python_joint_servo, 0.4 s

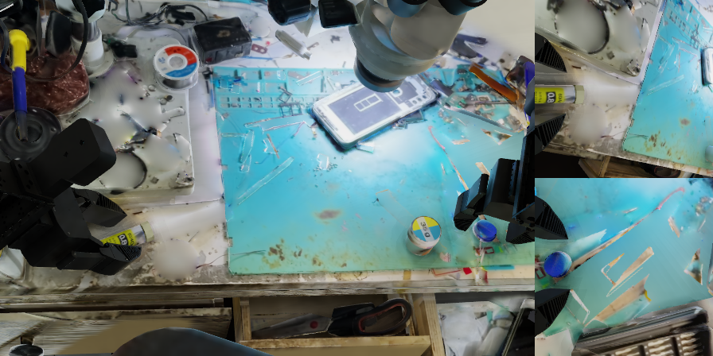R joints -85 -35 87 -58 -133 64 -48, 575 -243 20, 20 1 -98, 4 -100 0, 51. L joints -4 38 -9 -139 4 78 -46, 415 174 20, 43 -49 -76, -75 -66 0, 43. Camera 0 10 872, 54 3 -84, 26 -96 14
right.servo_j([-1.489, -0.616, 1.519, -1.006, -2.329, 1.110, -0.835])
right.gripper.move(0.051)
left.servo_j([-0.076, 0.660, -0.156, -2.417, 0.072, 1.366, -0.802])
left.gripper.move(0.043)

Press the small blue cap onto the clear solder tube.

right.servo_j([-1.485, -0.622, 1.521, -1.013, -2.318, 1.105, -0.823])
right.gripper.move(0.000)
left.servo_j([-0.075, 0.660, -0.159, -2.417, 0.069, 1.354, -0.799])
left.gripper.move(0.000)
